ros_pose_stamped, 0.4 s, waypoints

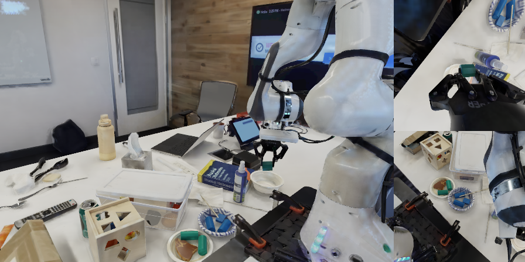R 349 -279 182, 3 -1 -100, 79 61 2, 43. Camera -105 556 632, 69 -65 -33, -68 -74 3
pose: {position: {x: 0.3493, y: -0.2788, z: 0.1819}, orientation: {x: 0.440, y: 0.898, z: 0.001, w: 0.016}}
gripper: {position: 0.0427}

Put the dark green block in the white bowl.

pose: {position: {x: 0.4016, y: -0.3548, z: 0.1435}, orientation: {x: 0.410, y: 0.912, z: 0.009, w: 0.011}}
gripper: {position: 0.0032}
